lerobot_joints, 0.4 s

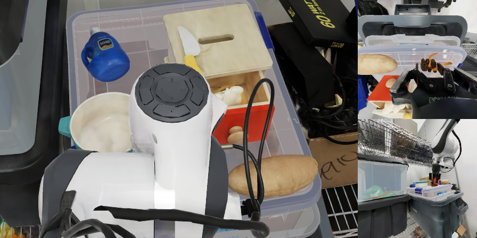R joints 13 -4 -15 -127 2 140 -9, 587 -18 280, 29 3 -96, -10 100 0, 64. Camera 151 -11 1006, 61 -4 -79, -7 -100 0
{"j1.pos": 13.2, "j2.pos": -4.0, "j3.pos": -15.4, "j4.pos": -127.4, "j5.pos": 1.7, "j6.pos": 140.0, "j7.pos": -9.2, "grip.pos": 72}

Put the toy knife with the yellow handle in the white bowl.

{"j1.pos": 13.1, "j2.pos": -8.2, "j3.pos": -15.4, "j4.pos": -126.4, "j5.pos": -0.1, "j6.pos": 136.4, "j7.pos": -7.8, "grip.pos": 72}
